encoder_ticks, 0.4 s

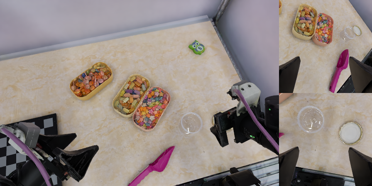R joints 0 47 57 -61 -6 -8, 203 -293 199, 62 11 -78, 18 -98 0, 86. L joints -20 47 47 -19 27 -20, 240 128 266, 63 -72 -29, -57 -68 46, 86. Camera 152 0 740, 36 -10 -93, -24 -97 1
2048,2585,2697,1358,1983,1955,86,1821,2586,2586,1836,2360,1826,86

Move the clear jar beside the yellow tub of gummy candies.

2049,2585,2698,1356,1983,1957,86,1757,2627,2593,1859,2308,1833,45
